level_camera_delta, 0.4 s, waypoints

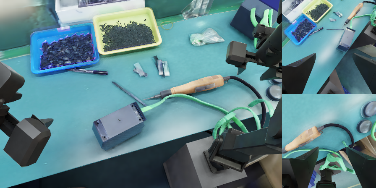R 317 549 289, -2 100 -4, 96 0 -28, 60. L -198 381 127, 29 87 39, 80 0 -59, 79. Camera 683, 1 92 38, 100 -1 0

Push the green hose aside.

R448522515499555498499 L500500500500500500499
